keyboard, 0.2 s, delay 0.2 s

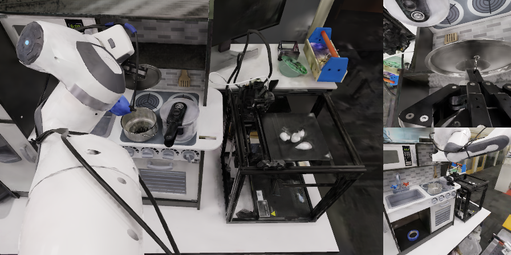R -141 472 600, 32 68 66, -90 0 44, 3. Camera 1249, 1 77 64, 100 -1 0

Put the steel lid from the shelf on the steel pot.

> a10 f24 w2 q2 x3
